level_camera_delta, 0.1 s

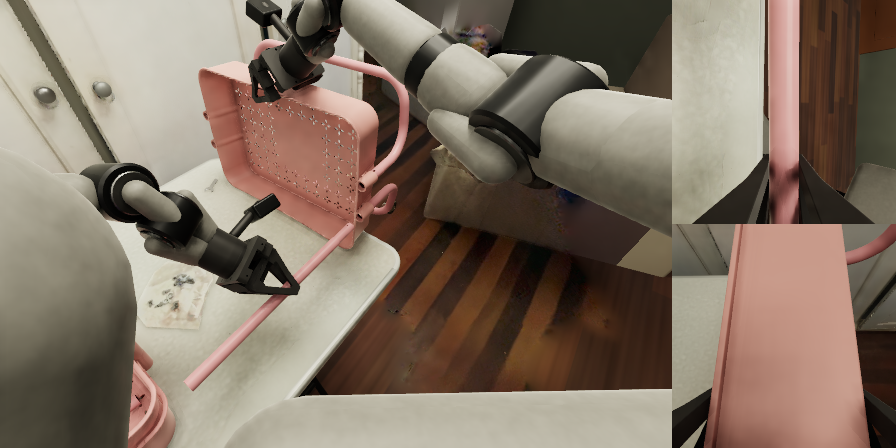R -122 258 610, -57 69 45, 63 2 78, 74. L -76 416 281, 75 65 -6, 57 -70 -43, 16. Base. Camera 530, -1 71 71, 100 2 0

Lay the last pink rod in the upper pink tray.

R504507503500501499459 L486488485500499500484
